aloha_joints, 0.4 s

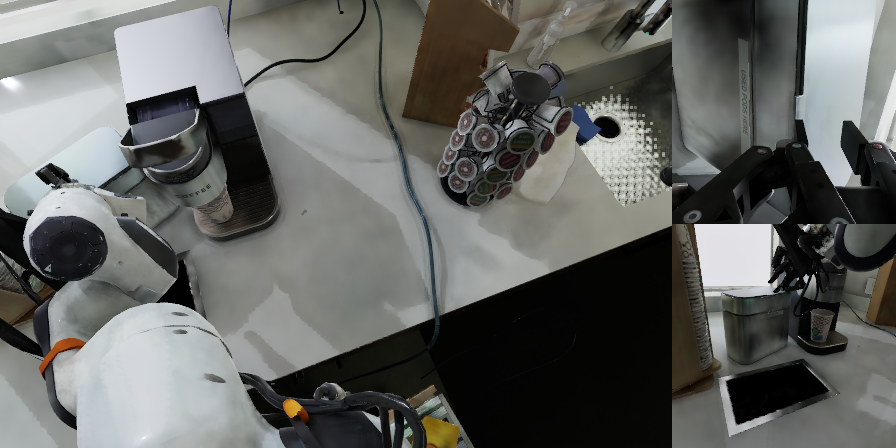R joints 11 10 5 -121 -7 179 97, 706 216 249, 71 22 -67, 65 17 74, 32. Camera 226 -51 860, 32 -17 -93, -47 -88 0
[0.197, 0.174, 0.085, -2.112, -0.131, 3.131, 1.685, 0.36]

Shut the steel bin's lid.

[0.213, 0.027, 0.072, -2.259, -0.164, 3.139, 1.727, 0.68]
